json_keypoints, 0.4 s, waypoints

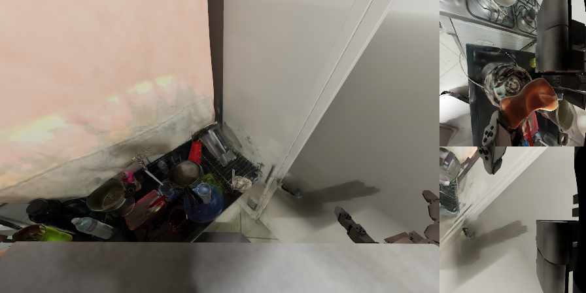R 184 -449 449, 93 0 -37, 0 100 2, 162, tips -100 4 163, -213 -171 119, -193 -198 119, -52 -80 42, -34 -101 42. L 5 514 260, 10 6 -99, 22 97 8, 85, tips -105 25 157, -158 140 131, -124 150 141, -46 83 41, -29 103 40. Base. Camera 36 1 936, 66 1 -76, 1 -100 -1
{"right": {"points": [72.2, -449.3, 492.9, 183.4, -539.9, 447.0, 183.9, -357.9, 450.0], "thumb": [-100.5, 4.0, 163.1], "index": [-213.3, -171.1, 119.1], "middle": [-193.3, -197.9, 118.7], "ring": [-51.6, -80.2, 41.7], "little": [-34.5, -100.9, 41.9]}, "left": {"points": [-6.8, 506.5, 378.7, 16.4, 564.6, 263.7, -7.1, 463.0, 255.3], "thumb": [-104.8, 24.9, 156.9], "index": [-157.8, 139.9, 131.4], "middle": [-124.2, 149.9, 141.1], "ring": [-46.5, 83.4, 40.8], "little": [-28.6, 103.4, 40.1]}, "base": [0.0, 0.0, 0.000]}

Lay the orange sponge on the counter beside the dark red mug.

{"right": {"points": [72.3, -449.3, 493.0, 183.4, -540.0, 447.1, 184.1, -358.0, 450.1], "thumb": [-100.3, 3.6, 163.1], "index": [-212.6, -170.6, 119.8], "middle": [-193.1, -197.7, 119.0], "ring": [-51.8, -80.3, 41.1], "little": [-34.5, -100.9, 41.8]}, "left": {"points": [34.4, 454.5, 368.9, 51.4, 507.0, 252.5, 23.2, 417.6, 245.9], "thumb": [-105.0, 24.8, 156.9], "index": [-158.5, 140.7, 132.0], "middle": [-124.5, 150.2, 141.0], "ring": [-46.7, 83.5, 40.3], "little": [-28.6, 103.4, 40.2]}}
